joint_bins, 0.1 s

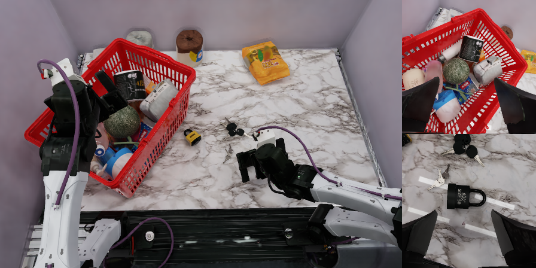R joints 49 61 25 -6 25 18, 221 -132 63, 74 24 -63, 34 -94 4, 104. L joints -2 52 69 -40 -10 -25, 286 311 331, 91 16 -38, 29 -91 31, 104. Camera -162 56 938, 49 -1 -87, -2 -100 0

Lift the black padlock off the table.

128 128 128 128 127 127 255 128 128 128 128 128 128 255
